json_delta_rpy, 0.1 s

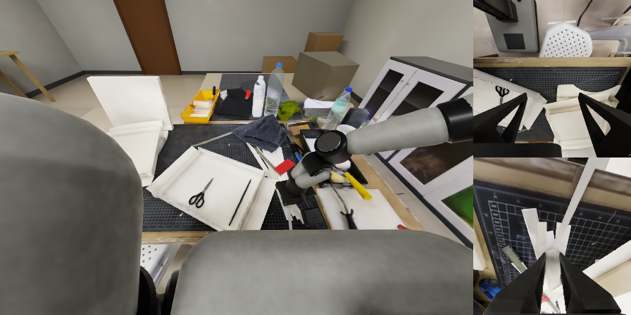R 308 -116 17, 0 0 -100, -20 98 0, 23. L 226 408 155, 1 0 -100, 0 100 0, 89. Base. Camera 64 61 488, 70 0 -71, 0 -100 0

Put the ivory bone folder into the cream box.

{"right": {"position": {"x": -6.9, "y": -6.0, "z": 0.0}, "grip": 0.21}}
